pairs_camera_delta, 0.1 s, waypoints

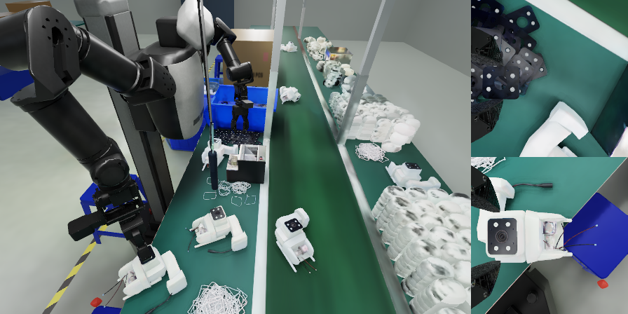R -289 294 724, 2 81 59, -58 -47 67, 64. L 24 -141 1362, -2 91 41, -94 13 -33, 44. Camera 819, 0 -78 -62

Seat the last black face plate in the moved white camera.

R: position x=+1 y=-2 z=-1 rotation rx=+0.6 ry=+0.1 rz=-0.6 grip=+1 | L: position x=+3 y=-9 z=+7 rotation rx=+0.4 ry=-1.7 rz=-0.5 grip=-6
